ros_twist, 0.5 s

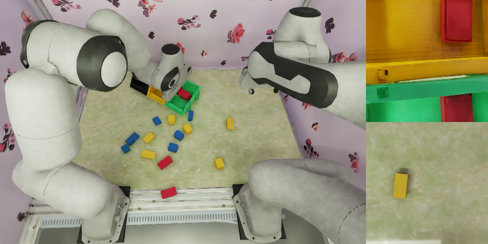R 327 -305 316, -2 -3 -100, 4 -100 3, 78. L 515 10 96, 11 -9 -99, 79 -60 14, 31. Camera -115 1 851, 51 -1 -86, -2 -100 0

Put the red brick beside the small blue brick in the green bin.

right_twist: {linear: {x: 0.000, y: 0.000, z: 0.000}, angular: {x: 0.00, y: 0.00, z: 0.00}}
right_gripper: {position: 0.078}
left_twist: {linear: {x: -0.002, y: 0.001, z: -0.066}, angular: {x: -0.01, y: -0.01, z: 0.05}}
left_gripper: {position: 0.012}
